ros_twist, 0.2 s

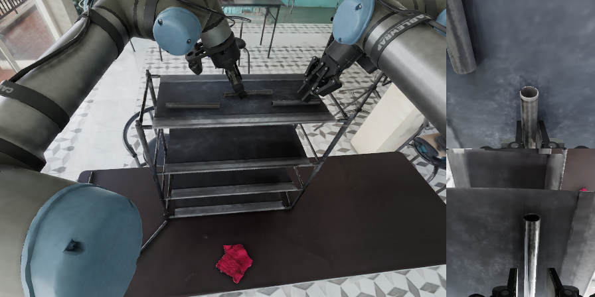R 574 -329 582, 0 42 -91, -100 0 0, 32. L 621 -154 562, 0 -44 -90, 100 0 0, 14. Camera 74 -4 945, 65 -13 -75, -13 -99 6

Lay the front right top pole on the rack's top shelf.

right_twist: {linear: {x: -0.001, y: 0.000, z: 0.061}, angular: {x: 0.00, y: 0.00, z: 0.00}}
right_gripper: {position: 0.032}
left_twist: {linear: {x: 0.000, y: 0.000, z: 0.000}, angular: {x: 0.00, y: 0.00, z: 0.00}}
left_gripper: {position: 0.000}
